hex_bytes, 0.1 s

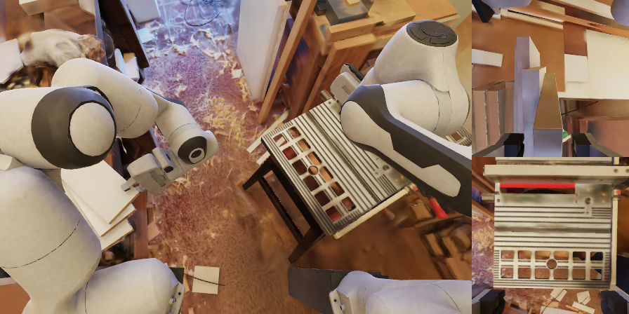R 288 586 318, 1 100 -1, 52 -1 -86, 77. L -308 763 204, -84 0 -54, 0 -100 0, 37. Camera 852, 0 93 37, 100 0 0

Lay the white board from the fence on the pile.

8008008008008008000037FF80077780080080082C
